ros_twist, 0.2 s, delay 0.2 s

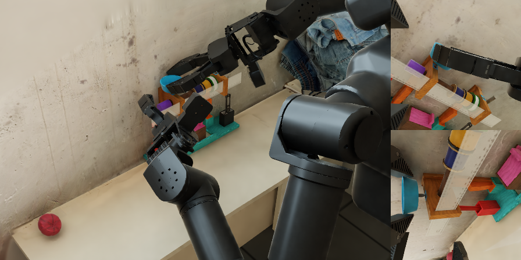R 526 132 239, 56 67 -49, -77 64 0, 59. L 491 181 192, 84 -48 -24, -50 -53 -68, 108. Camera -318 775 904, 60 -51 -61, -65 -76 0

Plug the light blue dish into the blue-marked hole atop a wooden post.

right_twist: {linear: {x: -0.001, y: -0.003, z: -0.020}, angular: {x: 0.00, y: 0.00, z: 0.00}}
right_gripper: {position: 0.040}
left_twist: {linear: {x: 0.000, y: 0.000, z: 0.000}, angular: {x: 0.00, y: 0.00, z: 0.00}}
left_gripper: {position: 0.108}
